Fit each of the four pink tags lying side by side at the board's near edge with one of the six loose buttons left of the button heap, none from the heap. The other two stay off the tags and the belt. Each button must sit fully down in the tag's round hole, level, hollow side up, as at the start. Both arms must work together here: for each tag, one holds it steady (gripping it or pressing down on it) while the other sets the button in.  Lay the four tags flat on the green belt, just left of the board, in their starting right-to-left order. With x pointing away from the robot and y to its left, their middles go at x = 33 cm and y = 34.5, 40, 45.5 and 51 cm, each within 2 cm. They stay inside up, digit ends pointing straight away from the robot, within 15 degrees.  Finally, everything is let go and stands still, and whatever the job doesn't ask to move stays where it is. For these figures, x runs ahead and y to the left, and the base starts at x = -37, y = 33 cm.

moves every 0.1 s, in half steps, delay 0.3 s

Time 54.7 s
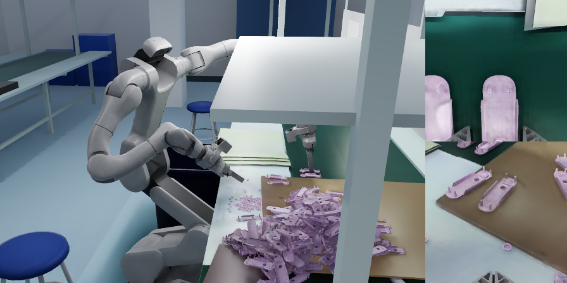C520 R533687644567564536548500412000e404651586 L619702706518598498513499599038e548559731 E500542

L448456481490428512500
L423478472490408516488e479492564
L445492485494438510488e485504550
L434504484493436513494
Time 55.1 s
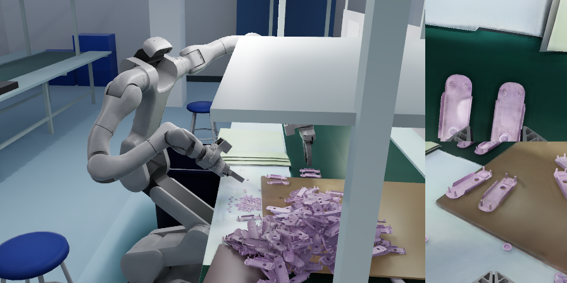C520 R533687644567564536548500412000e404651586 L613693704514599499491502600038e546554736 E500542

L448504490496450511500
L428500480498430514500
L400500465496404520500
L385502462498392519500
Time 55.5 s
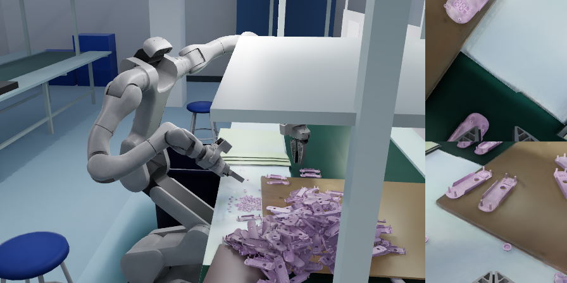C520 R533687644567564536548500412000e404651586 L600691698506600498447505584025e543553744 E500542

L415504482504422512500e500512513
L409508488506422513500e504526512
L428512498504442512500
L411516502508440512500
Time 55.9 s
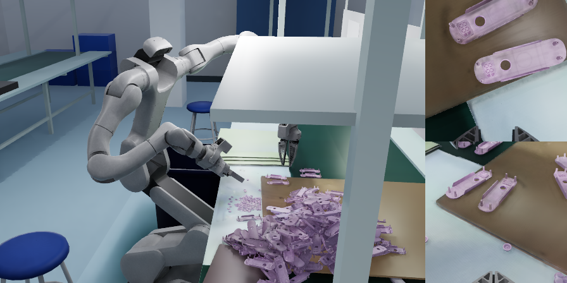C520 R533687644567564536548500412000e404651586 L584689690498600495410500544025e542552746 E500542

L391508474506422508500
L361516478512434505500
L340516480517446503500
L339524478517464498500e520492443
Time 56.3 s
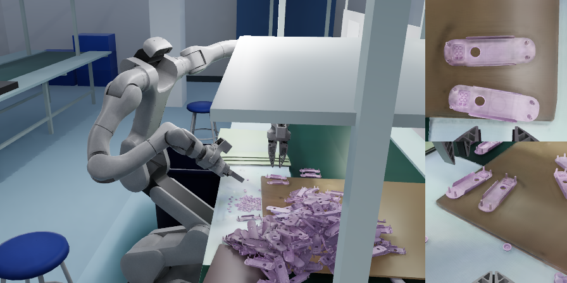C520 R533687644567564536548500412000e404651586 L571689683495600492400495502025e542556747 E500542

L347532476519476493500e525492425
L381536486517484494500e521498431
L419536498513490496500e519506444
L462524504508498498500
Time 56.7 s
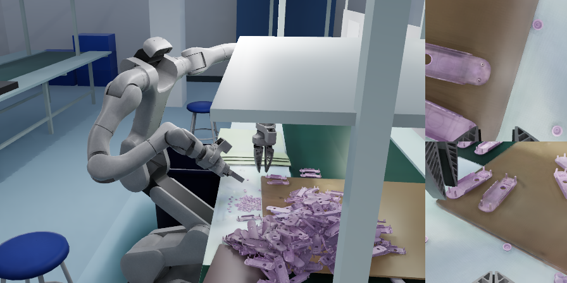C520 R533687644567564536548500412000e404651586 L554693677496600493402495479025e545559744 E500542

L486510503
L493504504
L494504505
L494504505
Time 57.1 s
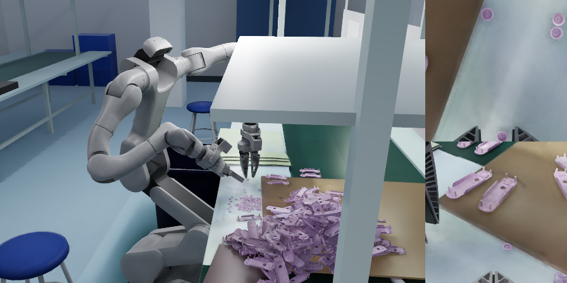C520 R533687644567564536548500412000e404651586 L542697675500600499404500474025e547559735 E500542

L494504505
L496502504
hold
hold
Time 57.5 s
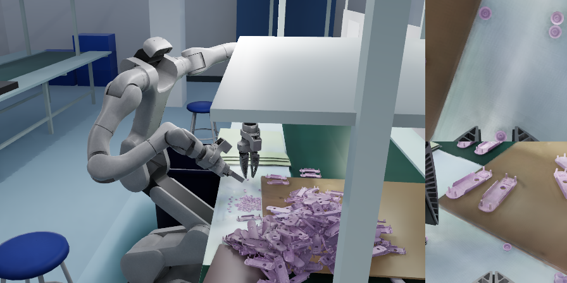C520 R533687644567564536548500412000e404651586 L541698675500600500403500474025e547559735 E500542

hold
L498506501
L498510501
L500510500
L502510499
L501510497
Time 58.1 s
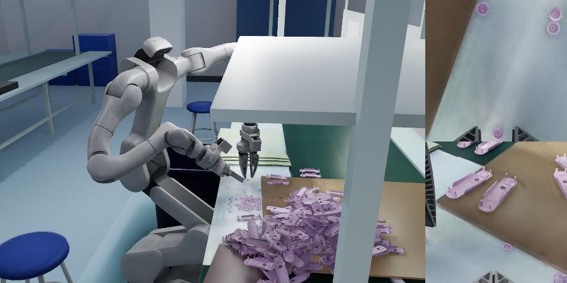C520 R533687644567564536548500412000e404651586 L540698676499600500404499473025e548559735 E500542

L499510498
L499508498
L500504500
hold
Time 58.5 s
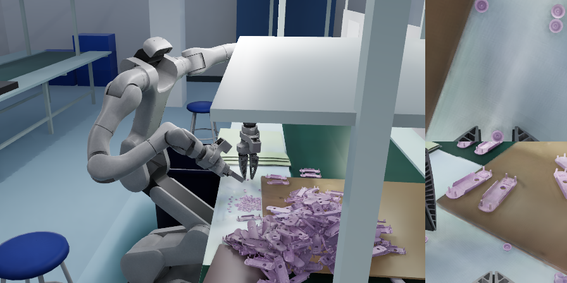C520 R533687644567564536548500412000e404651586 L540700676499600500404499473025e548560734 E500542

hold
hold
L501500497498500501484
L501500497498500501484
L502500499500500500493
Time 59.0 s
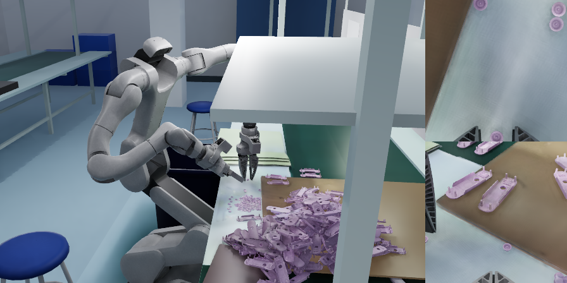C520 R533687644567564536548500412000e404651586 L540701676499600500404499473025e548561734 E500542

hold
hold
hold
hold
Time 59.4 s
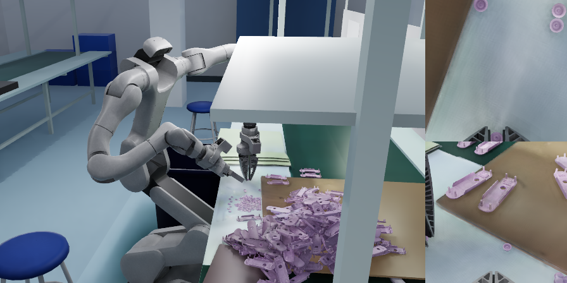C520 R533687644567564536548500412000e404651586 L540701676499600500404499473010e548561735 E500542

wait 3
L500490500
L500482500
L518466495507506505500
Re505490479 L536456491514510511500
R510500511e518500491 L570464483523516515500
R520502517498502501500 L591478477529522521500
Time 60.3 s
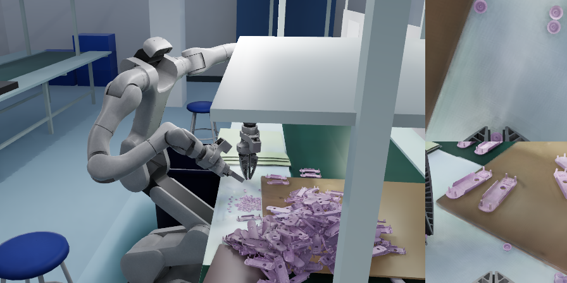C520 R533687644567564536548500412000e405651586 L540699676498600501404498474010e548560733 E500542

R546498537500508500500 L595498479518524513500
R567496554499512498500 L603500473505526506500e494500420
R591498562501512497500e599536571 L614506468487528496500e494486483
R603504562502512499500e603522562 L622510461471530483500e498484537
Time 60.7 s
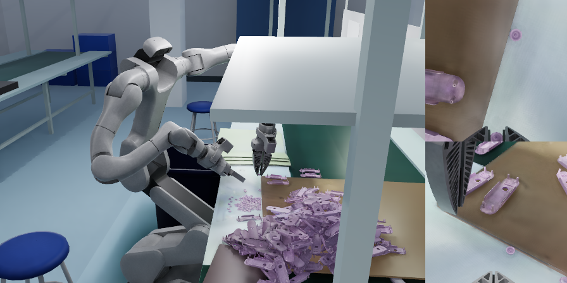C520 R535688647567565535547500412000e409653588 L554693671489599513402491484010e549557718 E500542

R624512554501512497500 L582504468472520485500
R633518556501512497500 L534506483482508491500
R600512535501508497500 L513504495494502496500
R561504523 L504502500
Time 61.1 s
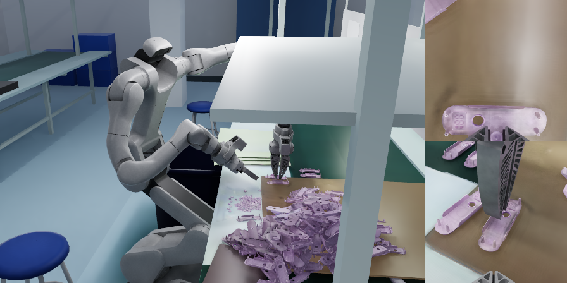C520 R552691658570565529539499408000e426659601 L574695666496600505400496501010e549557714 E500542

R527502509
R509500504 Le497490495
Le497490495
L505498497
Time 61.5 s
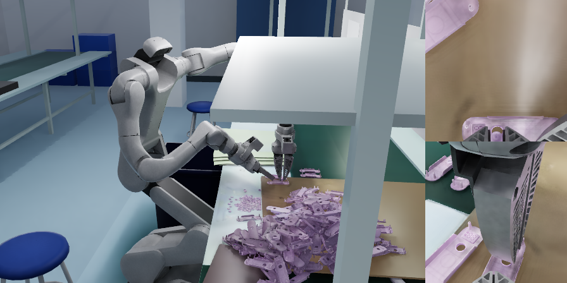C520 R568694664572565526535500406000e439659609 L576695664499600500400499503010e549557719 E500542

hold
hold
hold
hold
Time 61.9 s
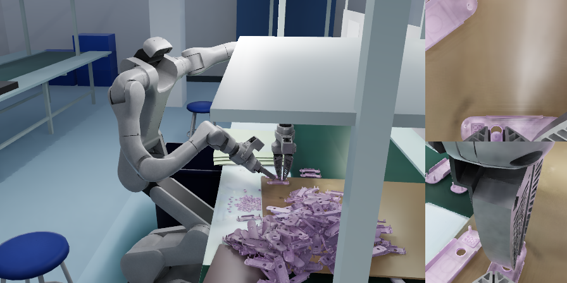C520 R569694665572564526535499406000e440659609 L576696664499600500400499503010e548556718 E500542

hold
hold
hold
R500506500500502500500 L497502499
R498512501 L497506499
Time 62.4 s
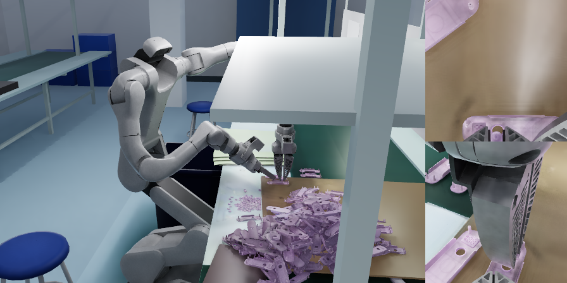C520 R569694665572564526535499406000e440659609 L577696665499600500400499503010e548556718 E500542

R498510501 L497506499
R499510498 L497508499
R499510498e502496481 L498508501
R499510498e504496478 L498506501
R505504493 L498508501
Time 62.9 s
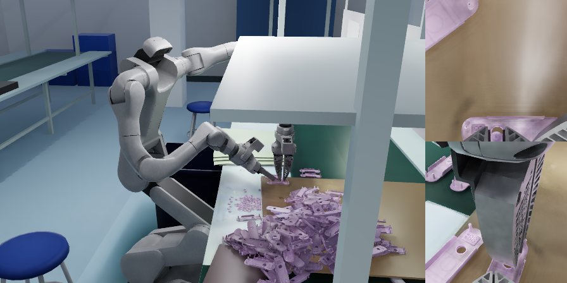C520 R569695665572564526534499406000e439659609 L576696665499600500400499503010e549556718 E500542

R504502496 L500510500e498496492
R500504500 L498510501e498494492
R499504498 L503502496
R497504499e503496483 L501502497
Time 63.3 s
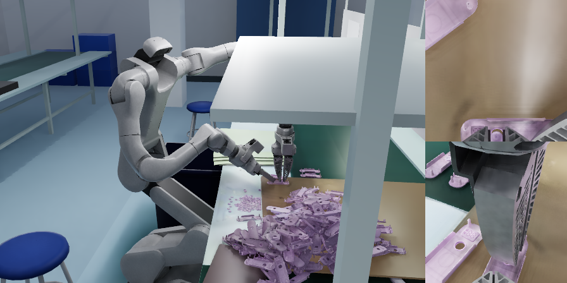C520 R569697665572564526534499406000e439658606 L576698665499600500400499503010e549557717 E500542

R497506499e503496483
R500504496
R500504496
R498504496
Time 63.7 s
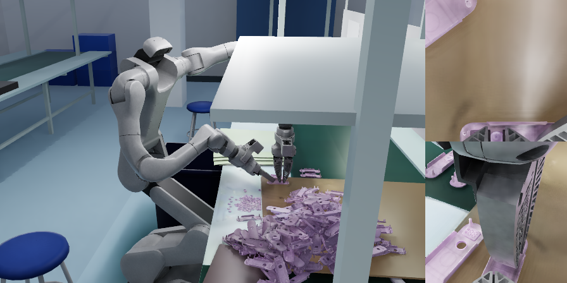C520 R569697665572564526534500406000e439658605 L576698665499600500400499503010e549556716 E500542

R498504496
R498504496
R499504498
R499504498
R499504498
R497504499 L501500502
R497504499
R499504498
R499504498 L501502502
R497504499
R497504499 L501504502
R499504498 L501504502
R499504498
R497504499
R497504499
R499504498
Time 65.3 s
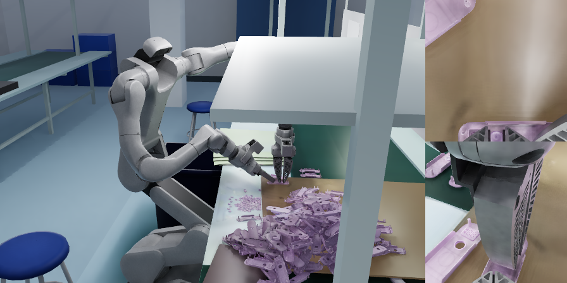C520 R569697665572564526534500406000e440658604 L576699665499600500400499503010e549556716 E500542

R499504498
R497504499
R497504499
R499504498 L503500501
R499504498 L503498501
R497504499
R497504499
R499504498
hold
R497504499 L503500501
R497504499
R499504498
hold
R497504499
R497504499
R499504498
R499504498
R497504499
R497504499
R499504498
L503498501
R497504499
R497504499
R499504498
R499504498
R497504499 L503500501
R497504499
R499504498
R499504498
R497504499
R497504499
R499504498
R499504498
R497504499
R497504499
R497504499 L501500502500500500509
R499504498 L501500502500500500509
R499504498 L503502501499500498507
R497504499 L503502501
R497504499 L504500500
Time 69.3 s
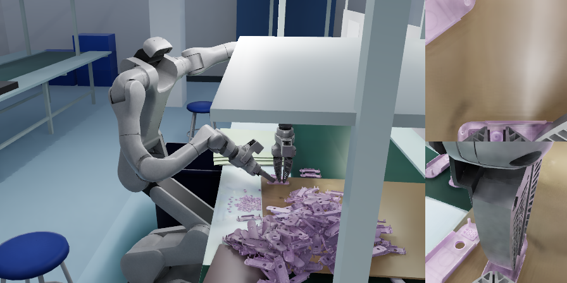C520 R569697665572564526534500406000e440658604 L576699665499600500400499503012e549557716 E500542

L504500500
L503500501
L503498501
L505496502
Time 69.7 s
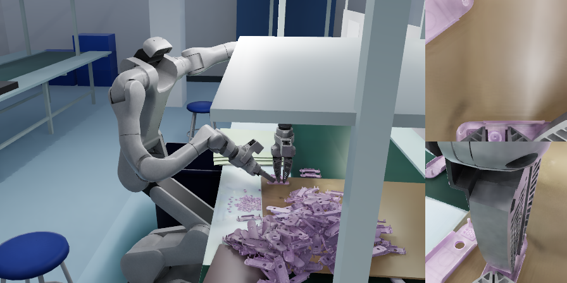C520 R569697665572564526534499406000e440658604 L576699665499600500400499503014e548556717 E500542

L505496502
R500500500 L504490500
R503496501 L504484500
R500484500e513494491 L504478503502506499500
R497472499e515494490 L499478503502514499500
R487468488 L496478500504538498500
R478470482 L495476494504558496500
R436470456500496500500 L492480488505574493526
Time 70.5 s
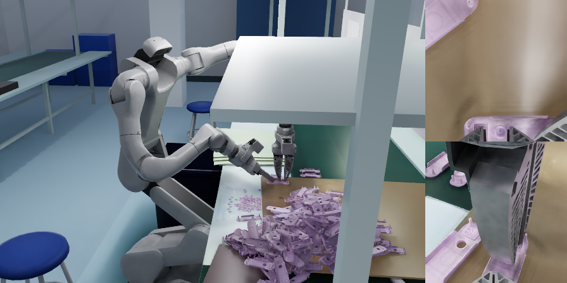C520 R568696665572565526534500406000e440657603 L577696665500600500400500506017e548554717 E500542

R401466431500492500500e421482405 L492488488505582493526
R392482413500490500500e400462378 L487494488508586494514
R403492401498490501500 L487494488508586494500
R404502398498490501500 L487494491508586494500e491480504
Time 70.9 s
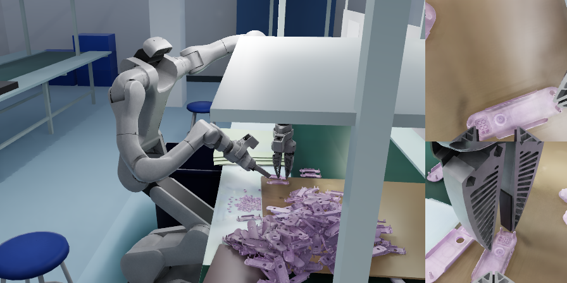C520 R560689659572564527536500407000e435656597 L578694666505600504412503547035e546548716 E500542

R403506401498490501500 L487494493508586494500e492484511
R415512402496490502500 L485500496506580495500
R426514407497490504500 L487500497506576495500
R452512430499492503500e430414468 L490500494505554497500
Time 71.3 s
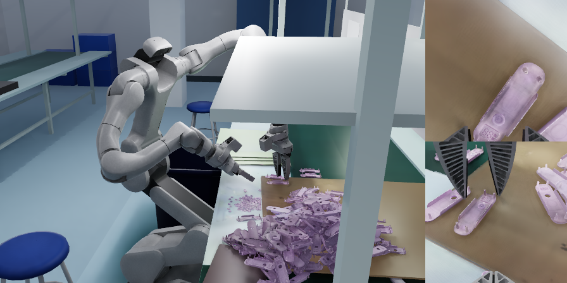C520 R541686641570563533543500410000e414644574 L577693665514599504456503590042e543544714 E500542

R468514454499494503500e456458493 L492500493504534498500
R478516487 L497500495500516500500
R489510501 L496500497e501502506
hold
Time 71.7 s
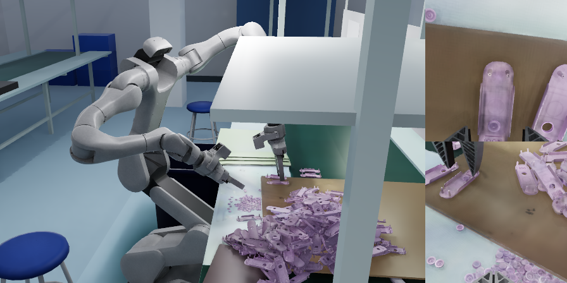C520 R531686624568564536548499412000e397624562 L576694665519598501499499600042e542541714 E500542

R503496501
R503496501 L498498496
R501496502 L498498496
R503496501
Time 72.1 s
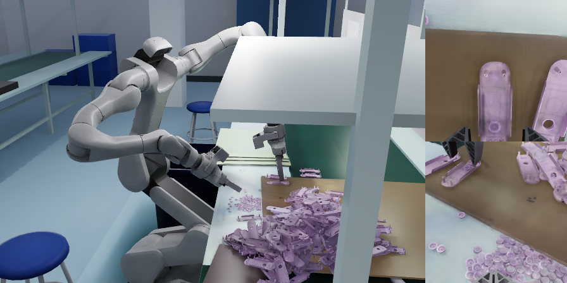C520 R529688623567565537548500413000e395622562 L576694665519598500504499600042e542541715 E500542

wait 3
L493504499
L488510499
L493516499
L499520498
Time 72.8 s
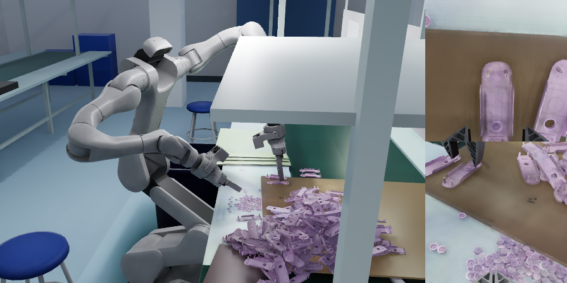C520 R529688624567565537549500413000e395622562 L576694665519598500504499600042e542541715 E500542

L503518496
L505516497
L505512497
L505510497
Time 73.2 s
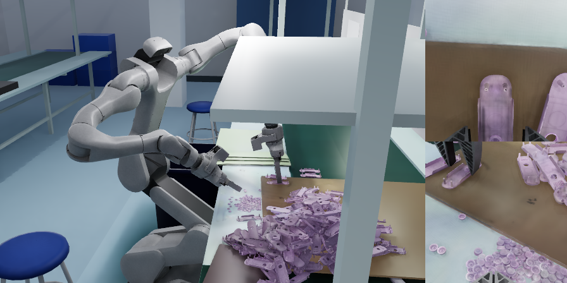C520 R529688624567564537549500413000e395622562 L574697665518598500504499600042e543543714 E500542

L505504497499502498484
L505502497499502498484
L504500500499500498493
L504500500
